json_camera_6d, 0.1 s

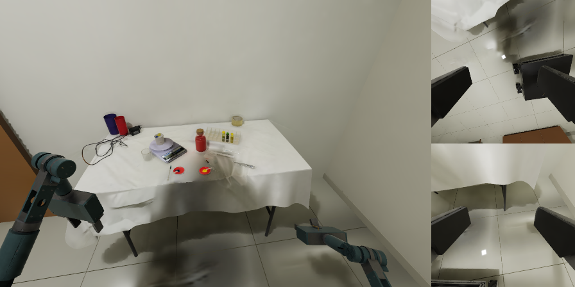R 406 375 835, -1 17 99, 100 2 1, 80. L -433 277 631, 0 82 57, 98 12 -17, 80. Base. Camera 687, 0 -83 -55
{"right": {"position": [0.406, 0.375, 0.835], "rotation": [0.014, -0.986, 0.167, 1.000, 0.016, 0.010], "gripper": 0.080}, "left": {"position": [-0.433, 0.277, 0.631], "rotation": [0.202, -0.555, 0.807, 0.979, 0.116, -0.165], "gripper": 0.080}, "base": [0.000, 0.000, 0.000]}

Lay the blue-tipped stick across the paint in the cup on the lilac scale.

{"right": {"position": [0.406, 0.375, 0.835], "rotation": [0.014, -0.986, 0.166, 1.000, 0.016, 0.010], "gripper": 0.080}, "left": {"position": [-0.433, 0.277, 0.631], "rotation": [0.204, -0.556, 0.806, 0.979, 0.117, -0.167], "gripper": 0.080}, "base": [0.009, 0.004, -0.020]}
